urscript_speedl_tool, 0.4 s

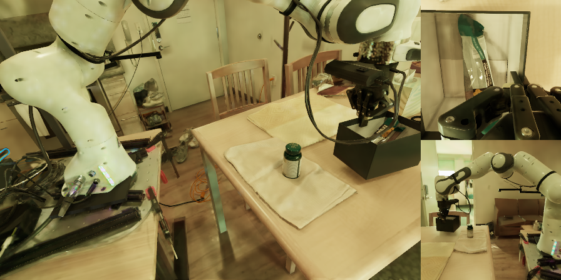R 386 330 513, 2 100 -1, -21 1 98, 3. Camera 462, -8 54 84, 99 14 0

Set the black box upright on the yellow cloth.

speedl(in_tool([0.001, -0.001, -0.002, 0.00, 0.00, 0.00]), a=5)
rq_move(255)
